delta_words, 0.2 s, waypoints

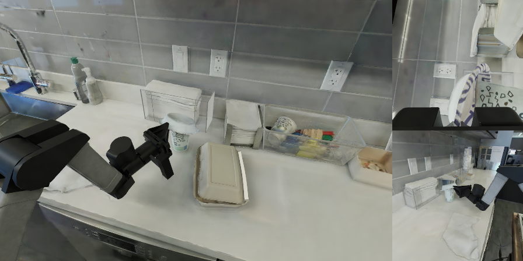R -97 426 567, 69 -18 70, 12 98 13, 8. Camera 564, 1 62 79, 100 -2 0

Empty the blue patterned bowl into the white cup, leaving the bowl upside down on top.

R left 1 away 1 tipaway 1 ccw 1 close 2
